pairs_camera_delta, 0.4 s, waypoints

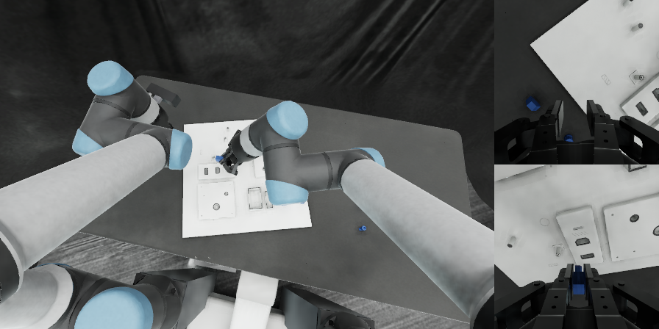R -62 -16 710, -50 24 83, -18 91 -37, 11. L -221 -78 757, 19 33 93, 84 44 -33, 26. Camera 758, 0 -37 -93

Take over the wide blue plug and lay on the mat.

R: rotation rx=+0.0 ry=+0.1 rz=+0.1 grip=-11 | L: position x=+56 y=+23 z=-25 rotation rx=+5.7 ry=+19.8 rz=+27.1 grip=-1
